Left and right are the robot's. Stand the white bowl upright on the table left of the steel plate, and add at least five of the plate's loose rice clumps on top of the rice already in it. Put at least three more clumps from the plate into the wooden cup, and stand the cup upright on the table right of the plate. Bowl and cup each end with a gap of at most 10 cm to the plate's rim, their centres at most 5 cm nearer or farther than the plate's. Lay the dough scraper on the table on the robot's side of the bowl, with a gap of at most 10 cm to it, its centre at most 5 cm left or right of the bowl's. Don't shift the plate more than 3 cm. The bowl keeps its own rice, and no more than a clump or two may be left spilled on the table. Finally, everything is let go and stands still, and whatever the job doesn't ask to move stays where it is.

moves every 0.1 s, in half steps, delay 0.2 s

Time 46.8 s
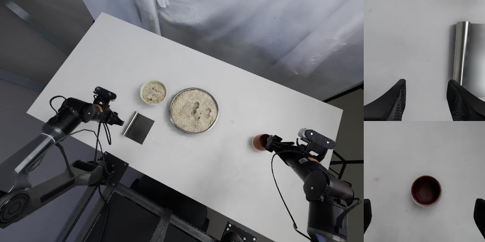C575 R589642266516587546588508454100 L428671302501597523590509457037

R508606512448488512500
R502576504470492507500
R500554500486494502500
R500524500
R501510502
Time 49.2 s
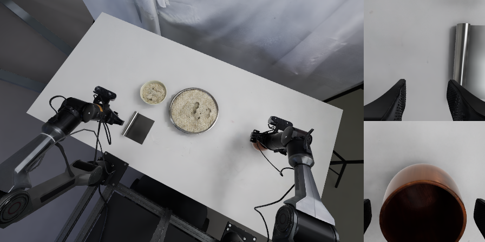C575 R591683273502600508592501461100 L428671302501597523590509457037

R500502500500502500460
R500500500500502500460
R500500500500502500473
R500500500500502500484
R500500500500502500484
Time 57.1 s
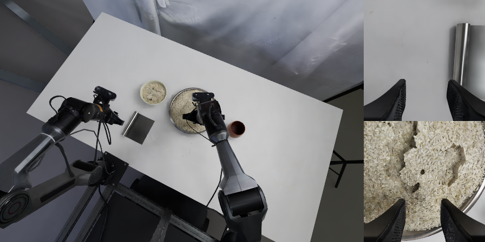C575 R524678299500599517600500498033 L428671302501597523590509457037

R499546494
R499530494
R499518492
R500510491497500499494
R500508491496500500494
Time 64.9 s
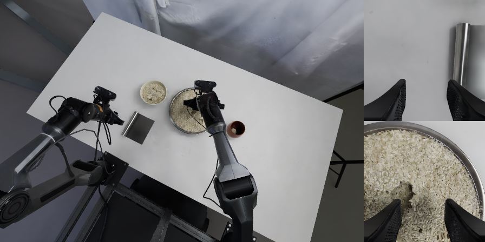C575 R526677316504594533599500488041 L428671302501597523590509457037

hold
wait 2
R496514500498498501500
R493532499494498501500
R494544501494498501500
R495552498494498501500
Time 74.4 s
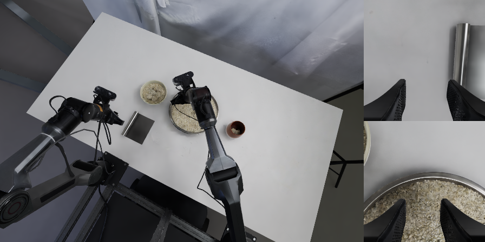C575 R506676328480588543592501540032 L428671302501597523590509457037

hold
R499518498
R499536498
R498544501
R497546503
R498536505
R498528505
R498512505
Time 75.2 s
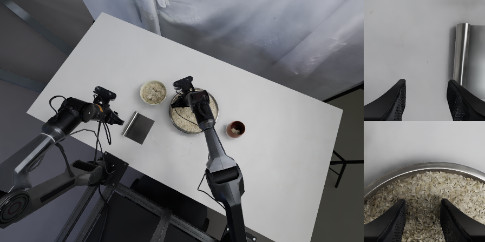C575 R506684327481589541592501540032 L428671302501597523590509457037

R498504505
R498500505503500501494
R497500503503500501494
R497500503503500501488
R497500503503500501488
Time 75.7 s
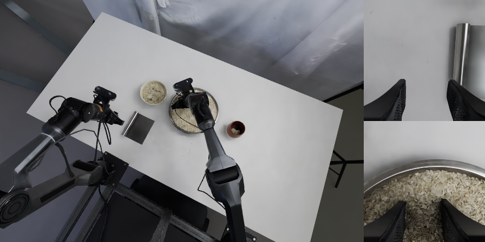C575 R506686327481589542592501540029 L428671302501597523590509457037

R499500503501500502488
R500500500501500502489
R500486500500500500494
R500472500500500500494
R500454500500500500494
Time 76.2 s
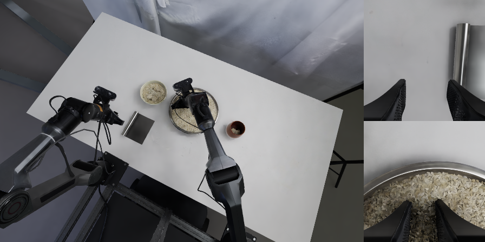C575 R506686327480588543591501540021 L428671302501597523590509457037

R502444499500500500504
R502448499
R502456499
R504472498
R504490498
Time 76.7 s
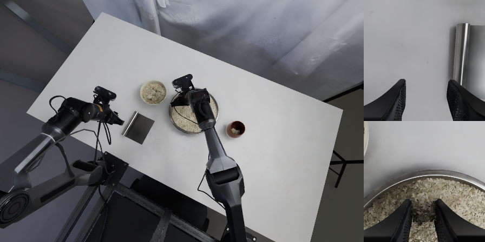C575 R506678328480588543591501541021 L428671302501597523590509457037

R505504496
R503504497
R504506498
R504504498
R504504498
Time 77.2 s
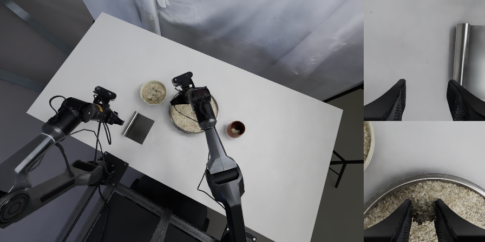C575 R505675328479588543591501541021 L428671302501597523590509457037

hold
hold
hold
R522496486497506499500
R541490470496512500500
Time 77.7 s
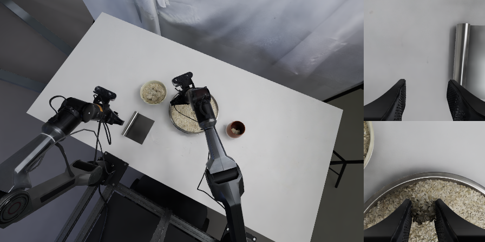C575 R505676328480588543591501541021 L428671302501597523590509457037

R578476449493522499500
R612462441493530499500
R635456430493536499500
R644460424490538498500
R644470420488536497500
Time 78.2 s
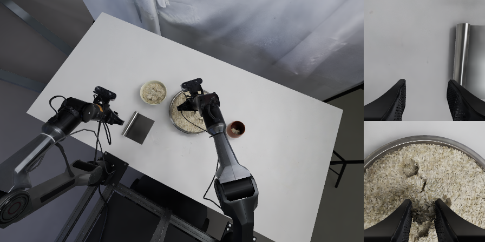C575 R517673317485592537595503530021 L428671302501597523590509457037

R642478416483536497500
R641488413479534496500
R638494407476534495500
R619502418476530495500
R601508428477528497500
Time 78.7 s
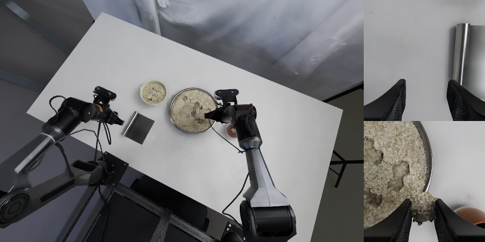C575 R546667300495596529600504504021 L428671302501597523590509457037

R565530449475518498500
R539548465471508500500
R518556481476502500500
R509556491485500500500
R508546499493500499500
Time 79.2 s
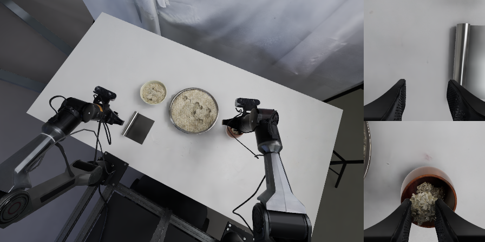C575 R561671289500599513599502489021 L428671302501597523590509457037

R510540502
R510528502
R509518500
R508512499
R507508497
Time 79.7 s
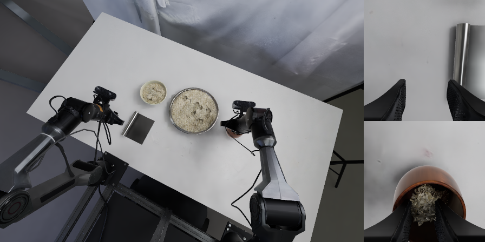C575 R561679289499600508599501489021 L428671302501597523590509457037

R507508497
R507508497
R507506497
R505504498
R502504499
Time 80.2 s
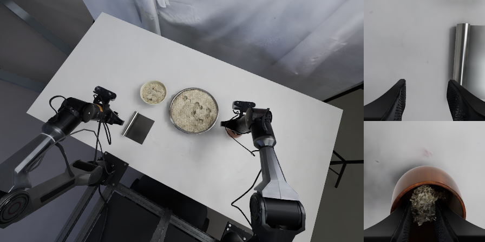C575 R562680289500600508599501489021 L428671302501597523590509457037

hold
hold
hold
hold
R500500500500500500514
R500500500500500500505
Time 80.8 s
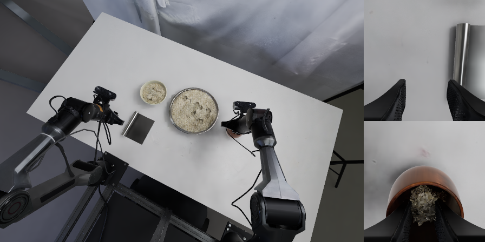C575 R562680289500600508599501489021 L428671302501597523590509457037

hold
hold
R499480498
R498458496
R499424492513500499500
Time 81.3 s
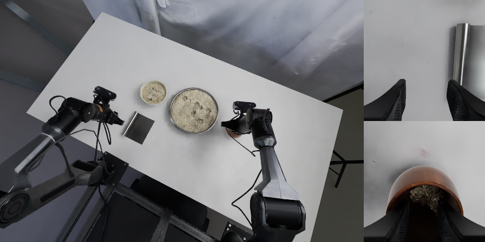C575 R562680289500600508599501489026 L428671302501597523590509457037

R498394490528500498500
R497396479526500499500
R496414471519500498500
R497442473509500500500
R496460477
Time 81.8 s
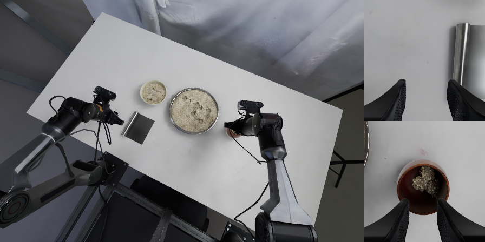C575 R562665286501598518599501489026 L428671302501597523590509457037

R496476486
R497488488
R496492491
R497492493
R497492493
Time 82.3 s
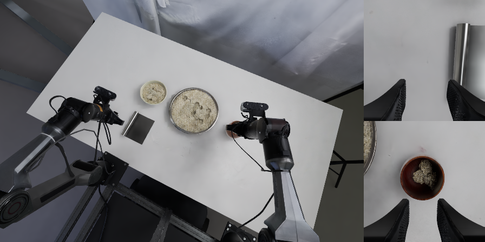C575 R562660283502598521599501489026 L428671302501597523590509457037

R498492495
R498494495
R498496496
hold
hold
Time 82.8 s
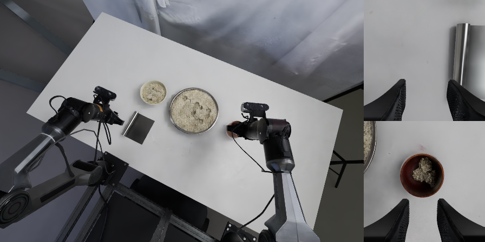C575 R562659282502598521599501489026 L428671302501597523590509457037

hold
hold
hold
hold
hold
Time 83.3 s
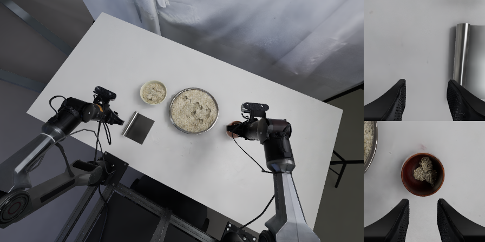C575 R562659282501598521599501489026 L428671302501597523590509457037

hold
hold
hold
hold
hold
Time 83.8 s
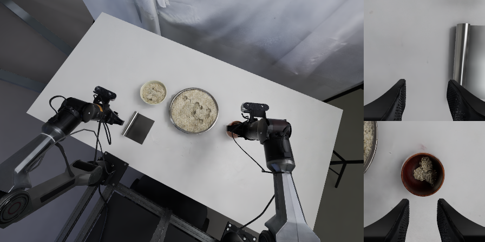C575 R562659282501598521599501489026 L428671302501597523590509457037

hold
hold
hold
hold
hold
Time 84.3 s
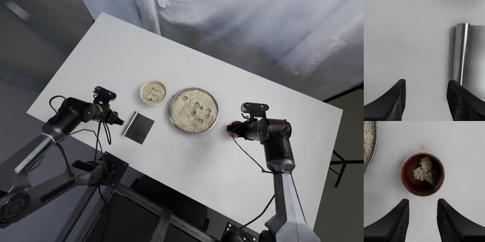C575 R562659282501598521599501489026 L428671302501597523590509457037

done
